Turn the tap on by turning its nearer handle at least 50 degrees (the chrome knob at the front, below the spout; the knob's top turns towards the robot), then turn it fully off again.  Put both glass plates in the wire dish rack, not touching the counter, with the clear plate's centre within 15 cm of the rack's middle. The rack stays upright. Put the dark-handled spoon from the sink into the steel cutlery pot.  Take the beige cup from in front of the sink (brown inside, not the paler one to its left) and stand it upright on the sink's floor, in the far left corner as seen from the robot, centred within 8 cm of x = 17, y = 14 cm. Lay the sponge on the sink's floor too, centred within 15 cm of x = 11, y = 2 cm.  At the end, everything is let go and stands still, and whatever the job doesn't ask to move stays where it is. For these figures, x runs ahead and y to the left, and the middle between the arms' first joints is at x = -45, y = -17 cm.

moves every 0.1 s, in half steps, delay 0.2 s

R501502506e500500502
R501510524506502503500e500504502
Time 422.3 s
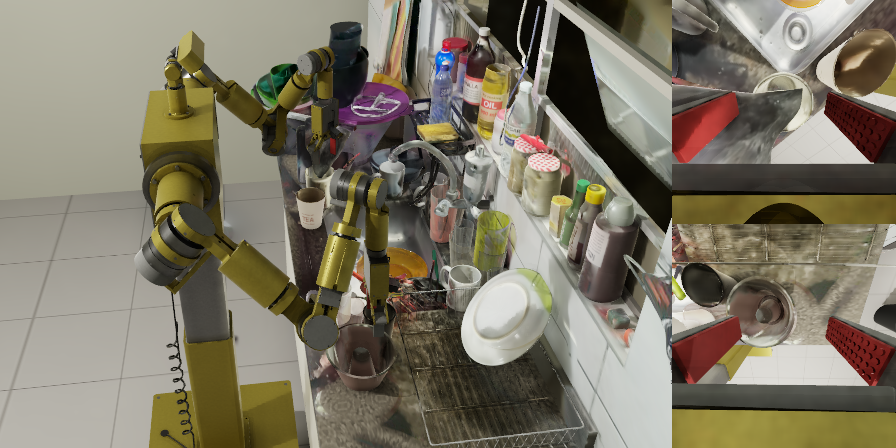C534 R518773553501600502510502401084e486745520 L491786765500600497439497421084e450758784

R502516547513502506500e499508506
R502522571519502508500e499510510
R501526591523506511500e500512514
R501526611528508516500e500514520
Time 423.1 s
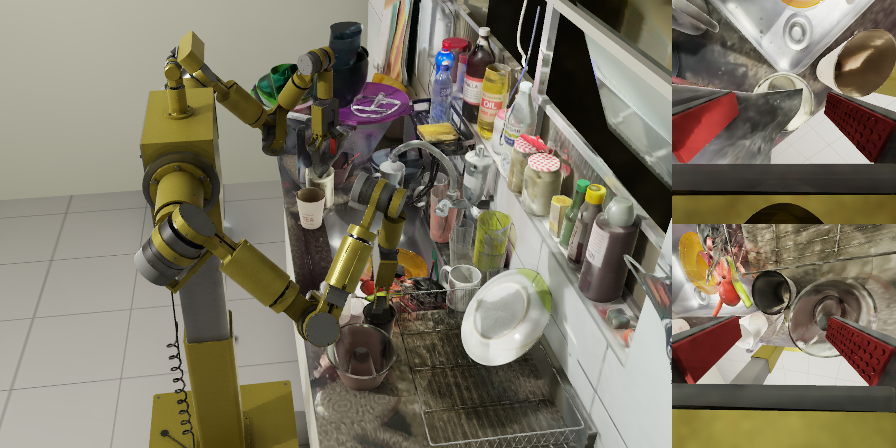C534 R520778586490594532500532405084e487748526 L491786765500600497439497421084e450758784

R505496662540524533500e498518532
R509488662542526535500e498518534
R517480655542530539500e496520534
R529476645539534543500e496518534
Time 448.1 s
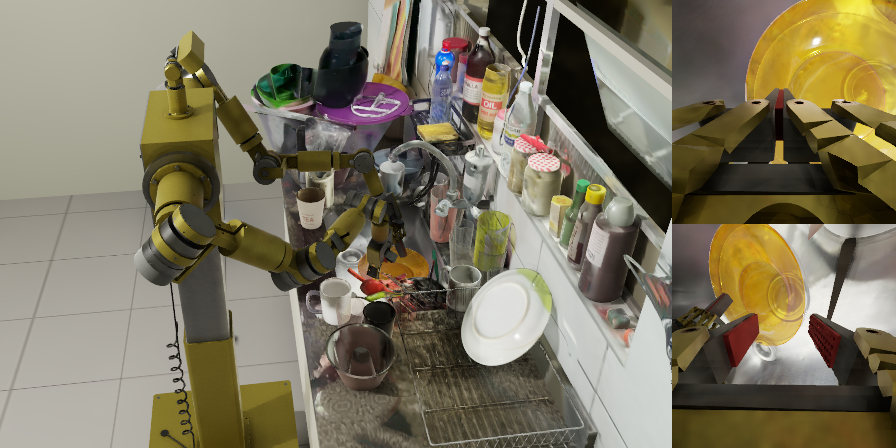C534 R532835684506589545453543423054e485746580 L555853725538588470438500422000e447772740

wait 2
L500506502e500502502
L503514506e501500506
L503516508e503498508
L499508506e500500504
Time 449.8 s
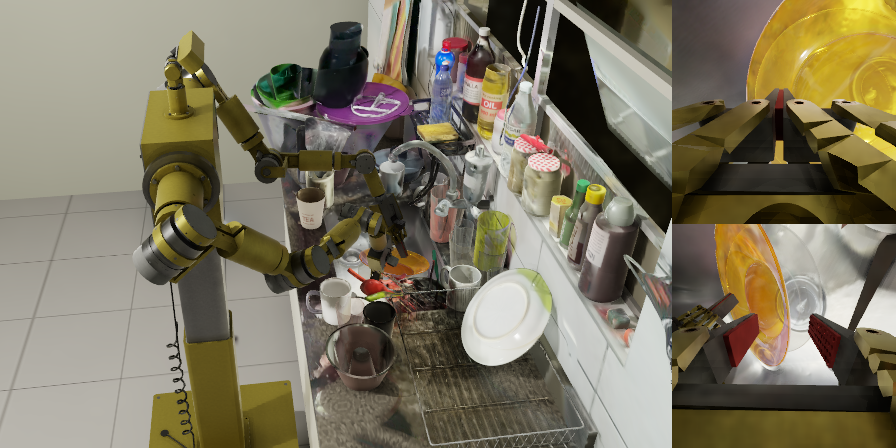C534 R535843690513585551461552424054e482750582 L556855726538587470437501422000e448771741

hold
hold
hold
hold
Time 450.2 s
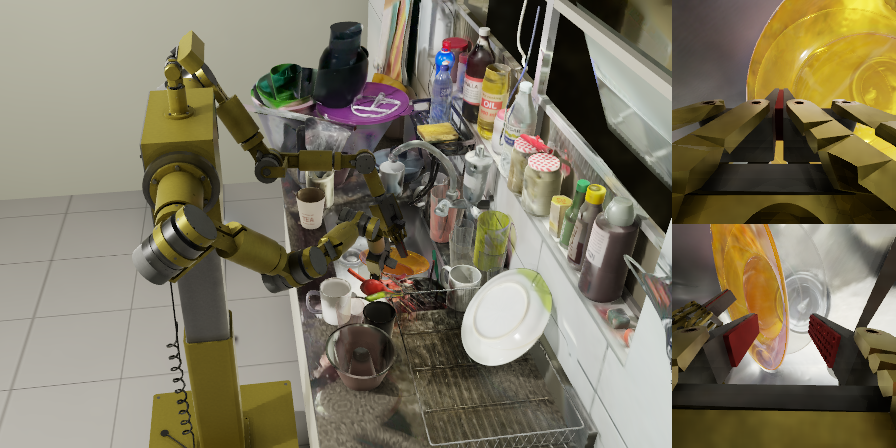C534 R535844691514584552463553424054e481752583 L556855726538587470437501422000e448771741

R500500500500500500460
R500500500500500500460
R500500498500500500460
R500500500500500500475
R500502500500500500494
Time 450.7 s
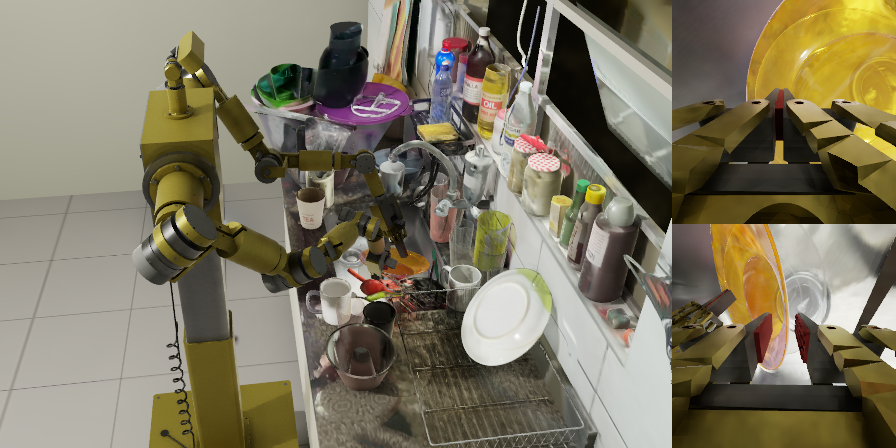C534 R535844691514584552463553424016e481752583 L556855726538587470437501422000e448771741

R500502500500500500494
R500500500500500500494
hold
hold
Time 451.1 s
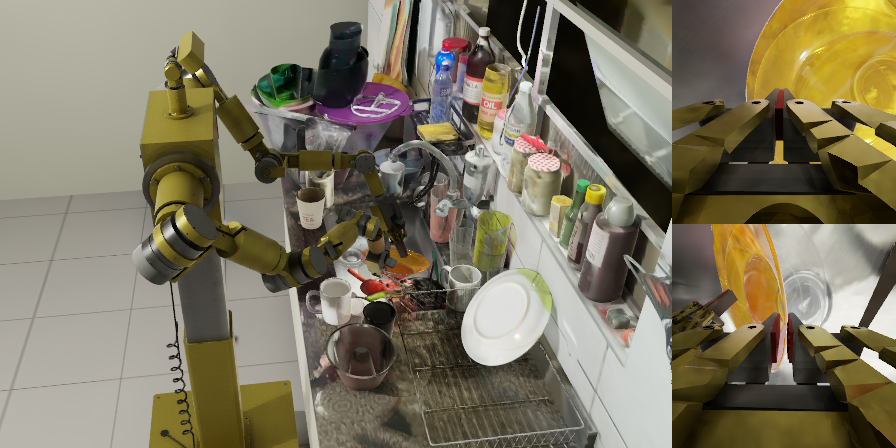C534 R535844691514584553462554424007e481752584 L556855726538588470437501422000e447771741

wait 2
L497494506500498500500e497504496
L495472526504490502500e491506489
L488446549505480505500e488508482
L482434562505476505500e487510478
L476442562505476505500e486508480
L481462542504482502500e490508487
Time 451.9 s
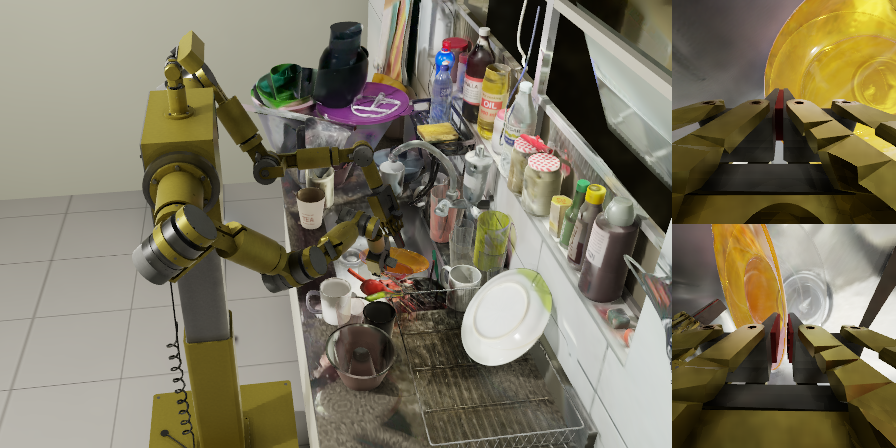C534 R535844692514584553463554424007e481752584 L553848734538590477446501416000e446772739

L492486515500492500500e493504493
hold
hold
hold
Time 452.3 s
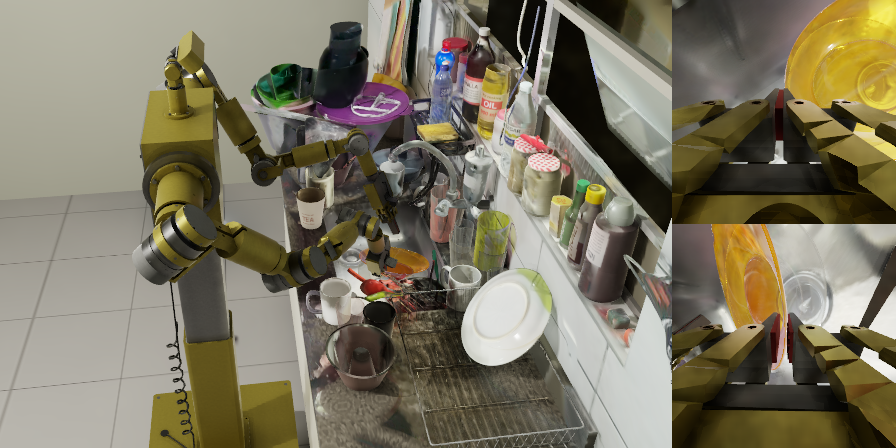C534 R535844692514584553463554424007e481752584 L550841741538591482455502411000e444773736

hold
R498496500e500500498
R489484505500502504494e502498498
R479468510497502506494e502496500
R471454511495504505494e502496500
R467438508493506505494e502496498
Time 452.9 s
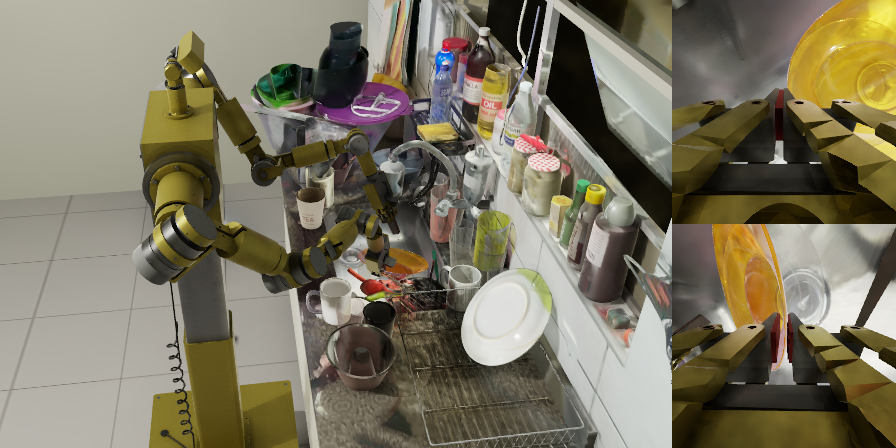C534 R533842691513585551461552424007e481752583 L550841741538591482455502411000e444773736

R468426502491510505495e504494500
R468416496492514503500e504492498
R471402490492516499500e506492497
R479400475492520497500e506492497
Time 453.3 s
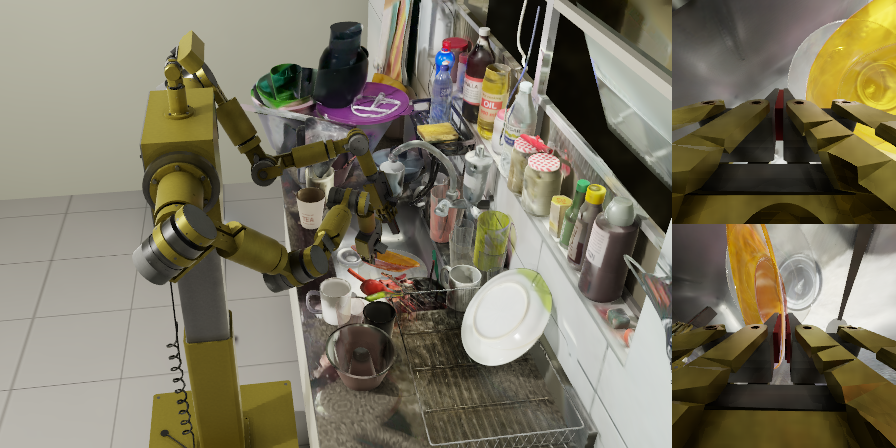C534 R526829691512589544452545425004e481751583 L550841741538591482455502411000e444773736

R486394468495526495497e504494498
R493386461497530492497e504492498
R496390453499532492497e506492499
R498392447503532490497e506492499
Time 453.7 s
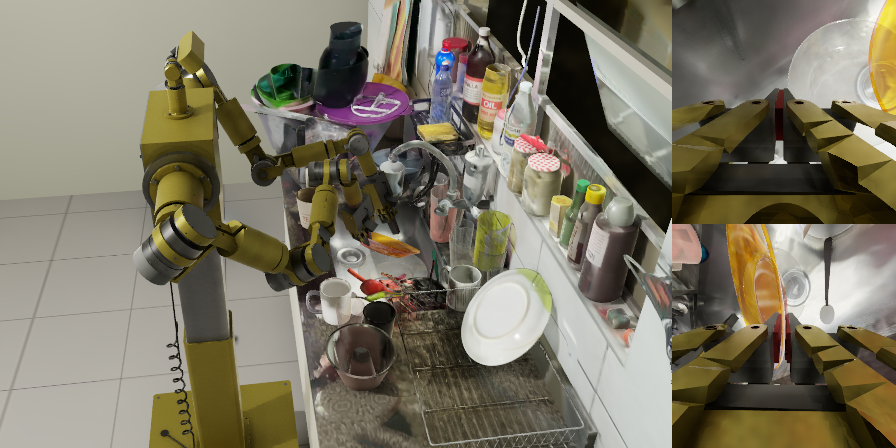C534 R522807684522591536439542433004e483749583 L550841741538591482455502411000e444773736

R501394446505532489497e504494497
R501408446507532491497e504492500
R500418450509530491497e504494498
R499436456507524493497e504494500
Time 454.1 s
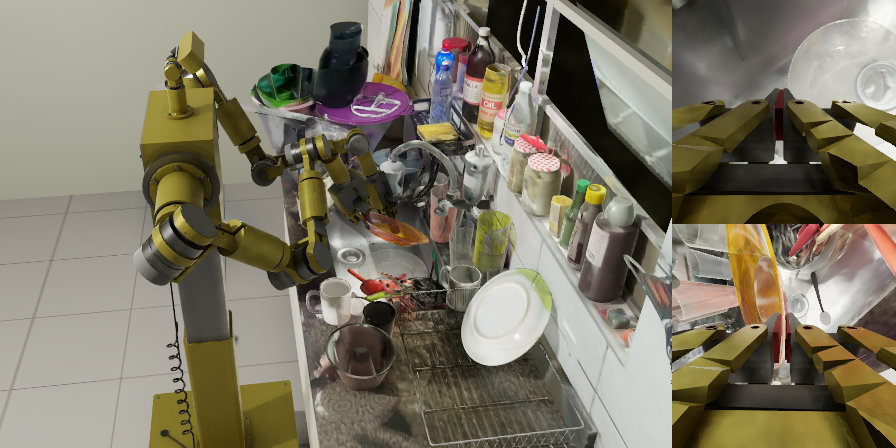C534 R521784672537588530426548452004e484747582 L550841741538591482455502411000e444773736

R500454468505516495497e502496500
R500474482504508497497e500498500
R499490494e500500498
hold
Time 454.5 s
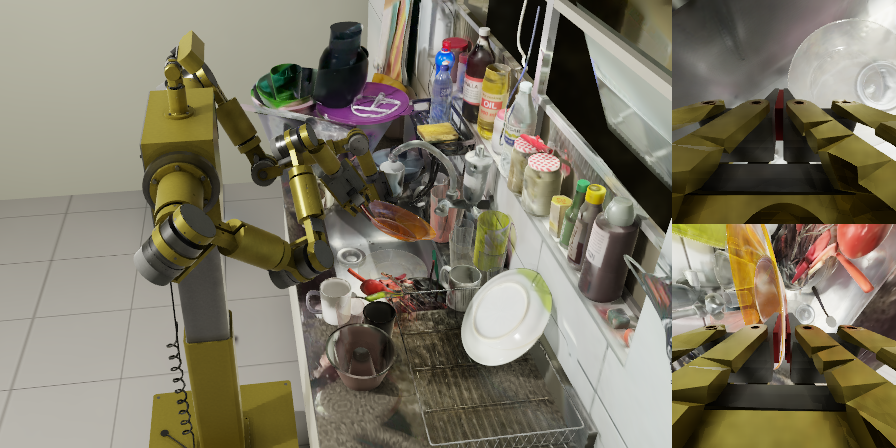C534 R521772663546584527422553467004e484746582 L550841741538591482455502411000e444773736

hold
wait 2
R537504462494518499497e504496497
R616512359485564494497e514490482
R668504242476610485497e523484462
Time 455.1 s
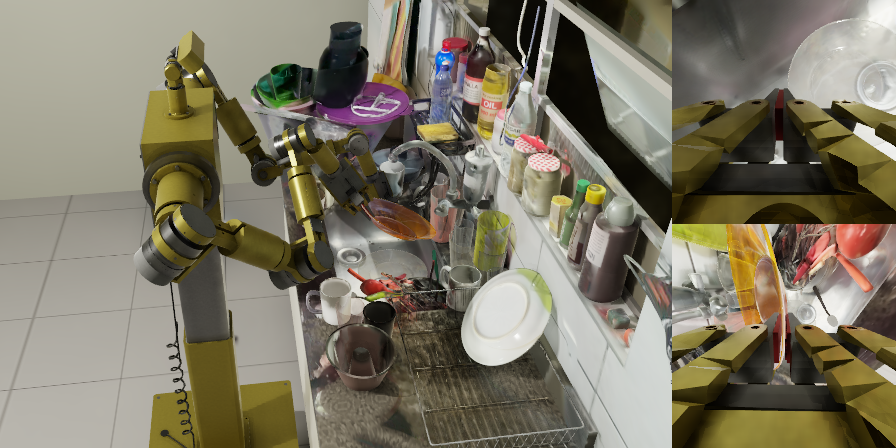C534 R523772661547584526421554470004e485746581 L550841741538591482455502411000e444773736

R650484180470630478497e525480457
R589464200473618477497e523480460
R534466305482576482497e516486472
R509482425493530491497e505494489
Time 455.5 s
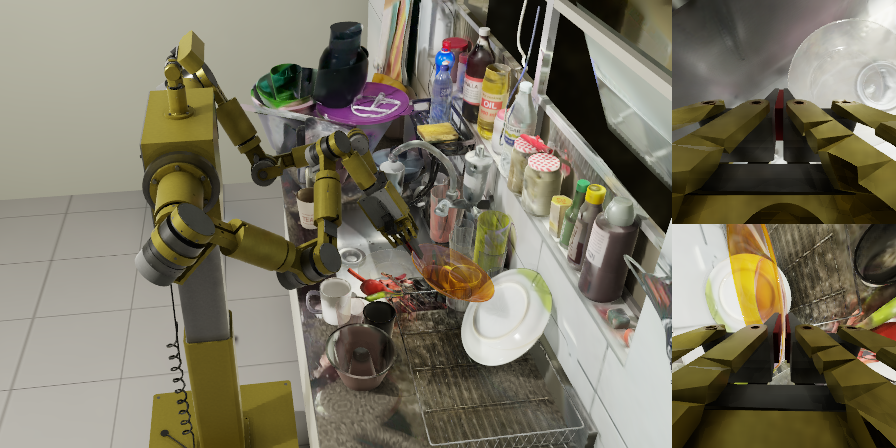C534 R552770607555577467426563525004e488743575 L550841741538591482455502411000e444773736

R502496486
hold
hold
hold
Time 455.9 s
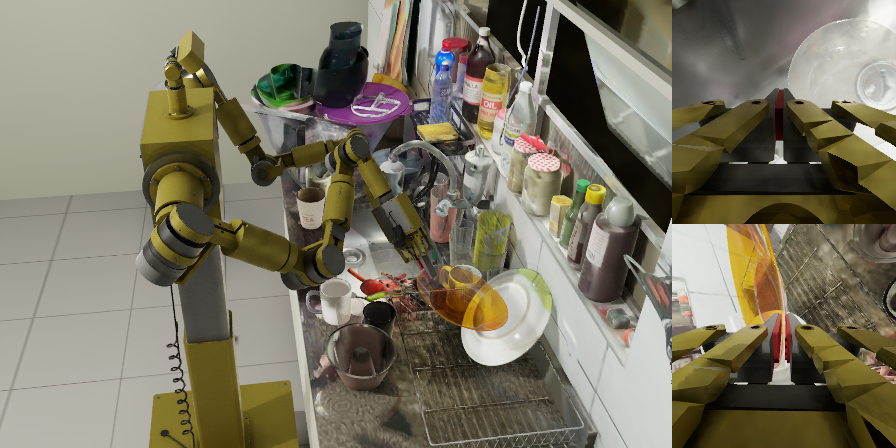C534 R554767589549572450438569538004e490743571 L550841741538591482455502411000e444773736

R510520483500508498497e497510494
R536574438501528490497e491538475
R553632381498544484497e479568453
R547660345490546481497e471580444
R529648340486540482497e466572446
R509598390489524491497e476546465
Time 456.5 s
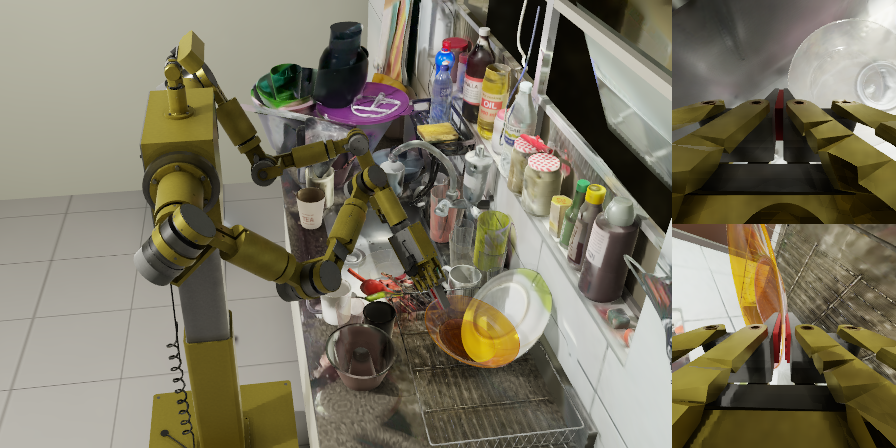C534 R563785573544566440456575550004e487750566 L550841741538591482455502411000e444773736

R501538456496508498497e490518485
R499508492
hold
hold
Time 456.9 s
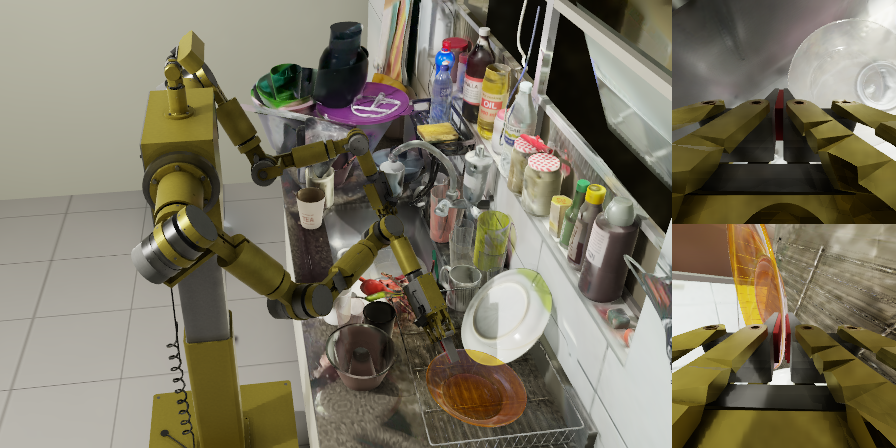C534 R566802554538560430468580551004e483759560 L550841741538591482455502411000e444773736

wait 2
R502514502500502496497e497502508
R505546507501510490497e493504521
R503568508499514488497e492502535
R499554506499508492497e491504527
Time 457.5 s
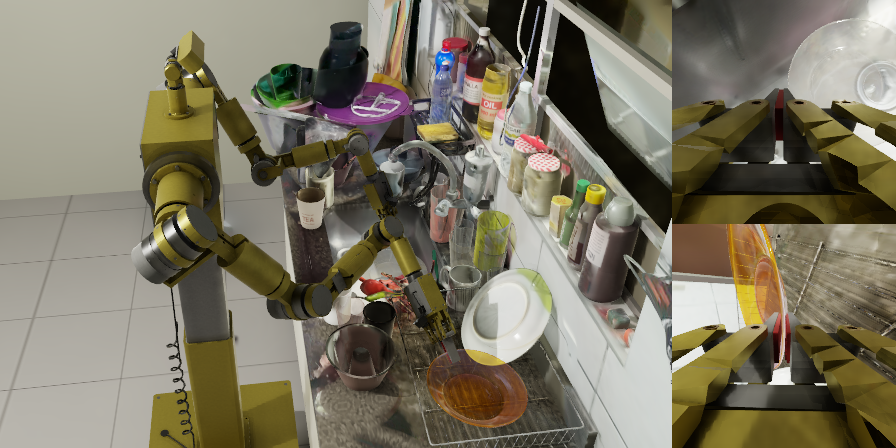C534 R567805554538559429472581552004e483760560 L550841741538591482455502411000e444773736

R500522504e495504511
R500504500
hold
hold
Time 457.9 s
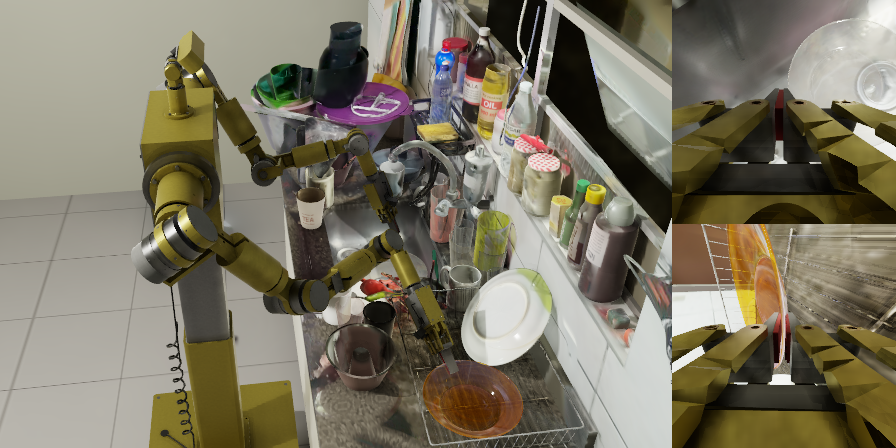C534 R567814555538557427479582553004e481761565 L550841741538591482455502411000e444773736

hold
R500500500500500500530
R500500500500500500530
R500500500500500500525
R498502500500500500507
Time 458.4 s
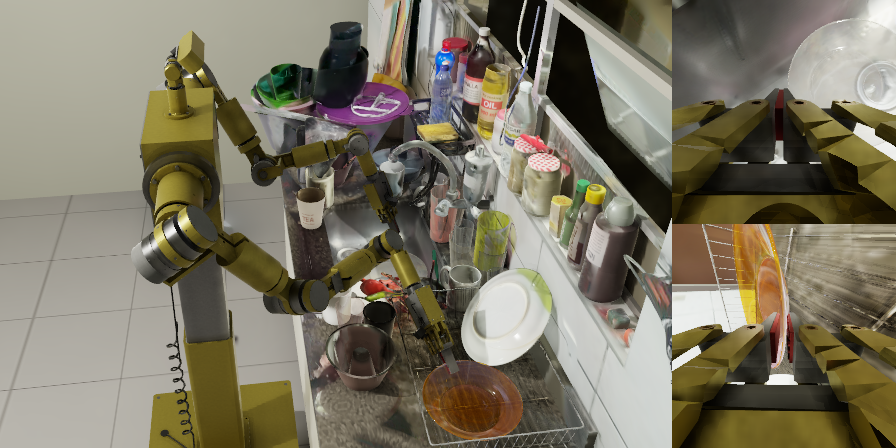C534 R567814555538557427479582553017e481761565 L550841741538591482455502411000e444773736

hold
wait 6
R503500510504498502500e500498504
R507500543509488505500e499500508
R514498586517476510500e497502512
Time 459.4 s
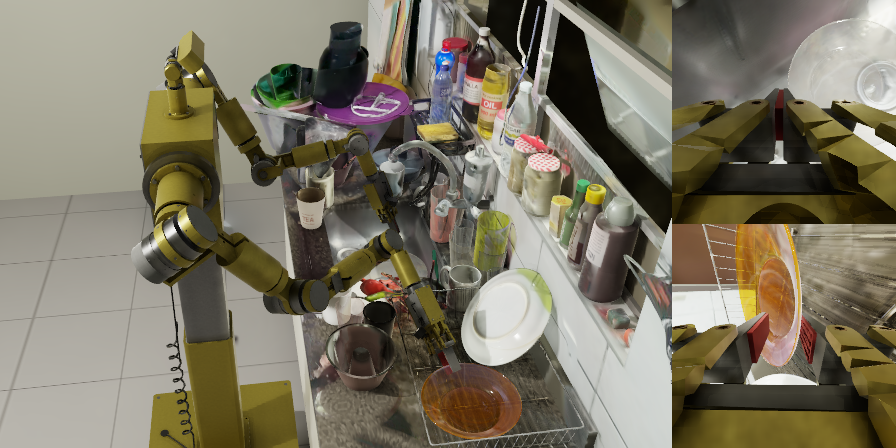C534 R567813556538557428478582553032e481761565 L550841741538591482455502411000e444773736

R518490621527466513500e494502517
R519476645531458512500e490504519
R517456661533450508500e489506521
R513434661532448504500e487506523
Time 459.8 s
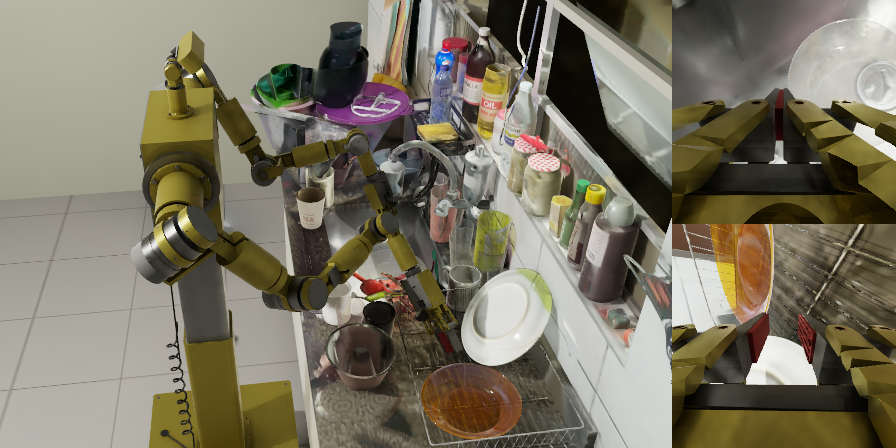C534 R570811576546570446460571558032e480761568 L550841741538591482455502411000e444773736

R512412655531446498500e487504525
R505400638529450491500e487504521
R502396617526456489500e490504519
R499404589520462486500e490502517
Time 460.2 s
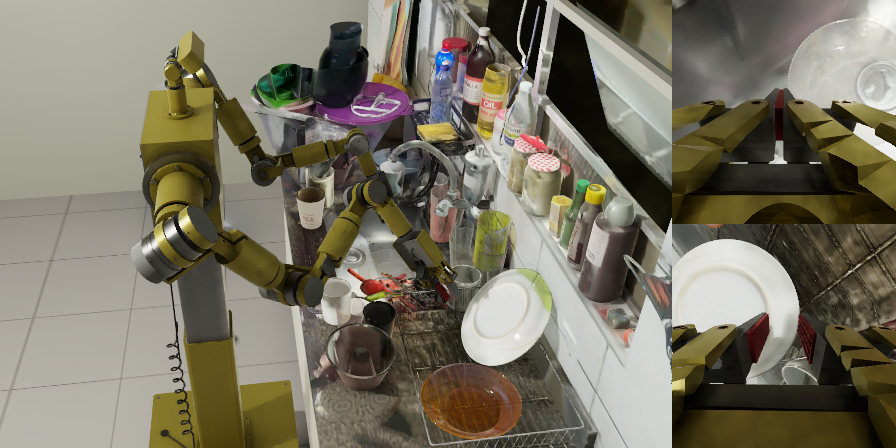C534 R573796610560579485436558551032e478762572 L550841741538591482455502411000e444773736

R499422558516474488500e492504513
R498454532509486493500e495500509
R499484512502494498500e500500504
hold
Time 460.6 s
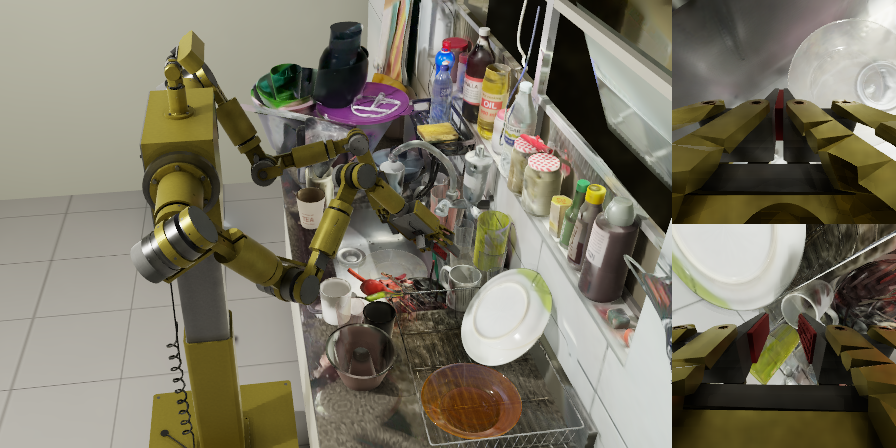C534 R573778627567574511429557542032e476763575 L550841741538591482455502411000e444773736

hold
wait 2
R498506514498494500500e498502500
R490528553490476499500e498502502
R472556599480454500500e500502502
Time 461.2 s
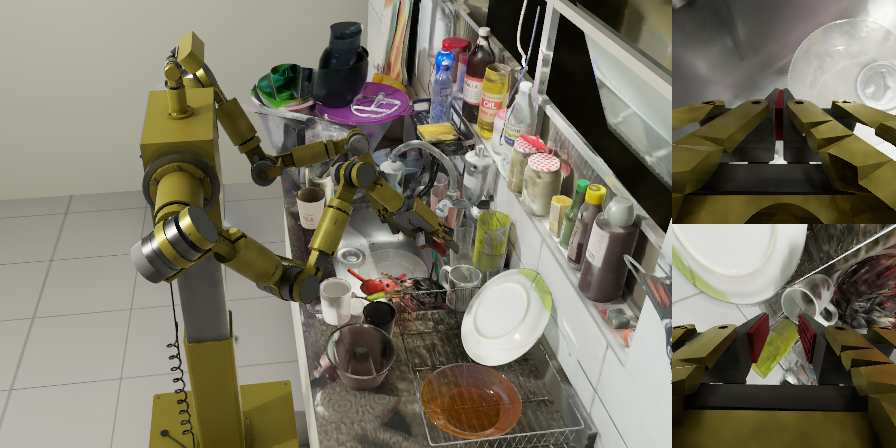C534 R573777628566574513428557540032e476762576 L550841741538591482455502411000e444773736

R450588633474438501500e500500502
R428614648470426500500e500502504
R408634644470422500500e497502506
R392644626471424503500e497502506
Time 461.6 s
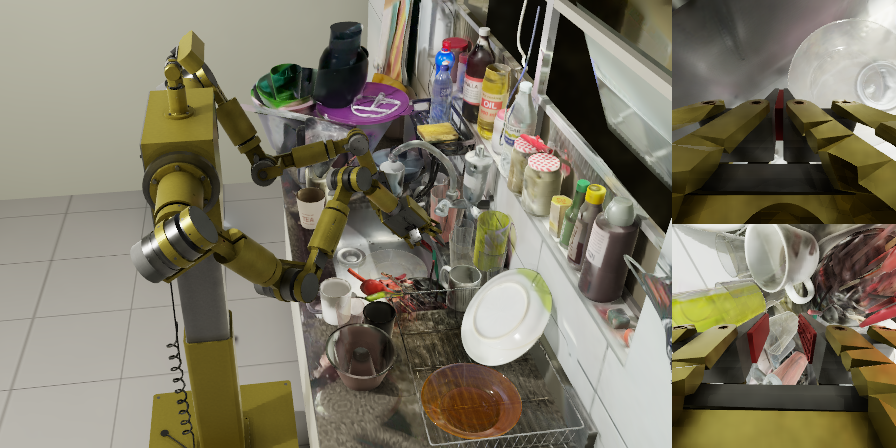C534 R565791652559576526421561501032e475763577 L550841741538591482455502411000e444773736

R383650603475426503500e497502506
R388640575479434504500e498502504
R404622547483448504500e497502506
R428590528490462503500e498502504
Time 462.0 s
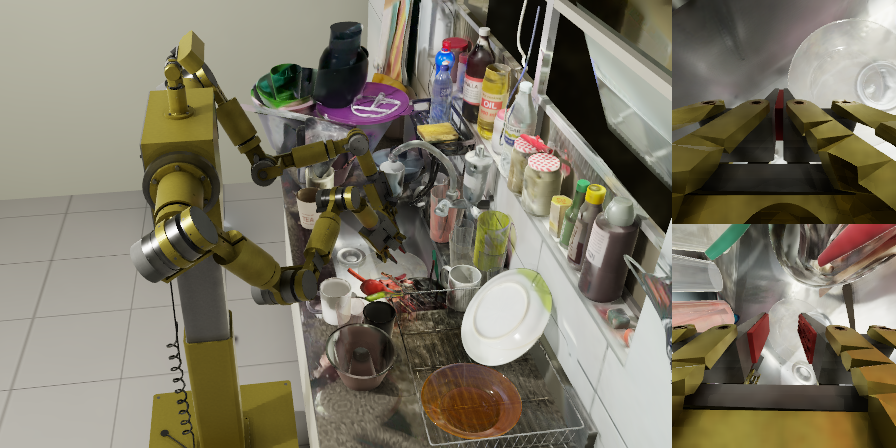C534 R542821679539583539437555446032e475763578 L550841741538591482455502411000e444773736

R460550511494480501500e498502502
R488518503498494500500e500500500
R498504502
hold
